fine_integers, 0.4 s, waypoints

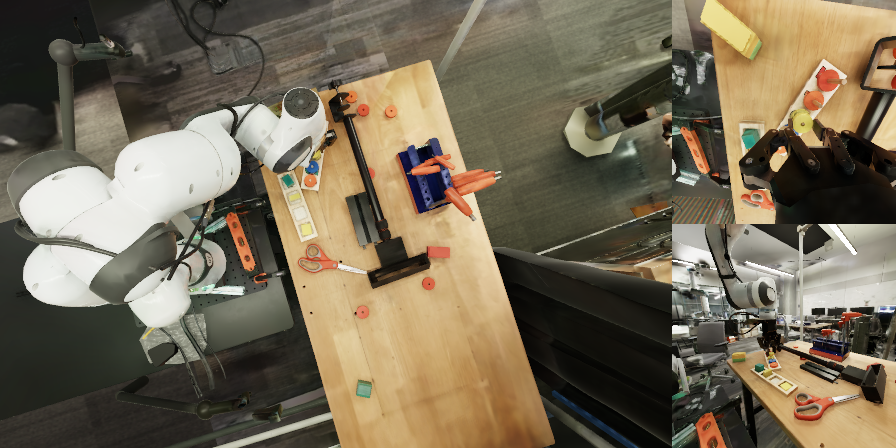R 414 227 50, -1 0 -100, 99 12 -1, 35. Camera 410 -55 1072, 1 6 -100, 97 -26 -1
41362,22701,4980,-20747,-23519,76,3547

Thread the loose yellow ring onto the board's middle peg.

41928,22929,3657,-20750,-23524,37,5357
